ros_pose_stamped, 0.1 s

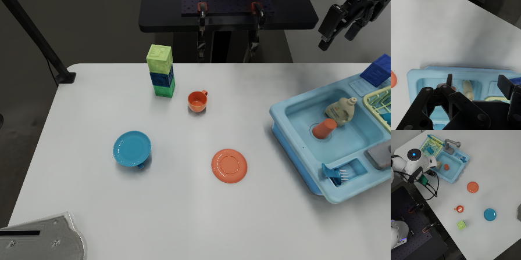R 407 198 210, 3 2 -100, -40 92 0, 77. Camera 813 -144 558, -46 1 -89, 3 100 0
pose: {position: {x: 0.4068, y: 0.1985, z: 0.2097}, orientation: {x: -0.202, y: 0.979, z: 0.006, w: 0.017}}
gripper: {position: 0.0766}

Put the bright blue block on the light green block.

pose: {position: {x: 0.4079, y: 0.2461, z: 0.2048}, orientation: {x: -0.219, y: 0.976, z: -0.002, w: 0.001}}
gripper: {position: 0.0770}
